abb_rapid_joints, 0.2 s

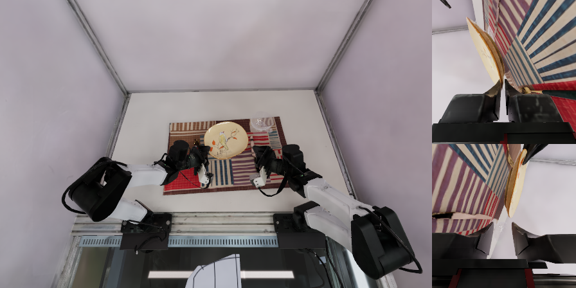R joints 20 58 15 10 -32 -108, 264 -147 121, 50 74 -46, 26 38 89, 42. L joints -36 86 25 30 21 102, 295 61 95, 44 -76 -47, -25 40 -88, 5. Camera -123 2 860, 51 3 -86, 0 -100 -3
T_ROB_R: MoveAbsJ [19.8,57.9,14.9,10.0,-31.6,-108.4], vmax, fine, tool0;
T_ROB_R: g_MoveTo 42.2;
T_ROB_L: MoveAbsJ [-35.7,86.3,24.7,29.6,21.4,101.9], vmax, fine, tool0;
T_ROB_L: g_MoveTo 4.7;

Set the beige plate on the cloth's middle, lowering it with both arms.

T_ROB_R: MoveAbsJ [23.4,62.3,16.9,15.1,-27.8,-105.8], vmax, fine, tool0;
T_ROB_R: g_MoveTo 43.5;
T_ROB_L: MoveAbsJ [-35.7,86.3,24.7,29.7,21.4,101.9], vmax, fine, tool0;
T_ROB_L: g_MoveTo 0.0;
